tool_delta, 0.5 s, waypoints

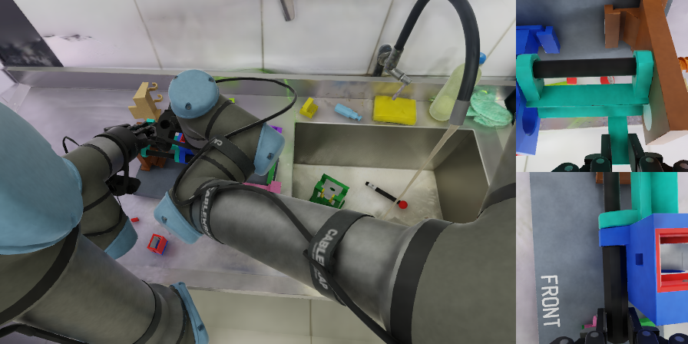R -137 673 398, -9 98 20, 20 -18 96, 21. L -283 620 466, 15 59 79, -98 0 19, 18. Camera 1020, -4 88 48, 100 4 0

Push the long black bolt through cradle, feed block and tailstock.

R501500500500500501479 L500500500500500500513
